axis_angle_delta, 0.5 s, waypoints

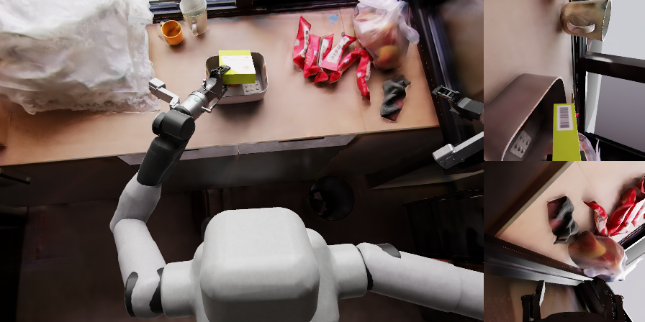R 369 -523 203, 63 -1 -77, 53 73 42, 70. L 550 32 117, 72 -55 -41, 45 -8 89, 34. Camera 75 34 906, 26 -3 -97, -10 -99 0

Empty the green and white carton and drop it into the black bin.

right position: 0.0 0.0 0.0; rotation: -0.98 0.18 -0.09 0.1; gripper: 7.0
left position: -2.2 -0.7 2.2; rotation: -0.65 0.61 0.45 20.5; gripper: 3.1
